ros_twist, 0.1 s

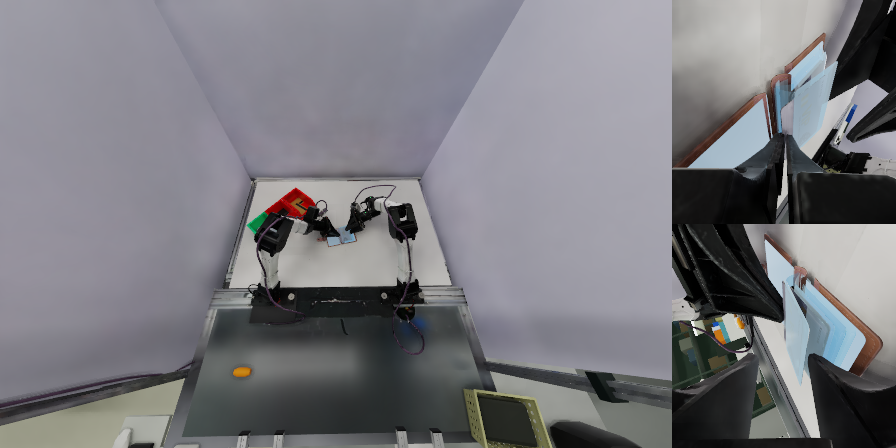R 345 -65 44, -22 88 -43, 8 -42 -90, 44. L 332 -3 21, 16 -82 -55, 12 -53 84, 3. Camera -162 13 954, 51 -1 -86, -1 -100 0

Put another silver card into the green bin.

right_twist: {linear: {x: 0.000, y: 0.000, z: 0.000}, angular: {x: 0.00, y: 0.00, z: 0.00}}
right_gripper: {position: 0.045}
left_twist: {linear: {x: -0.007, y: 0.008, z: -0.004}, angular: {x: 0.00, y: 0.00, z: 0.00}}
left_gripper: {position: 0.000}
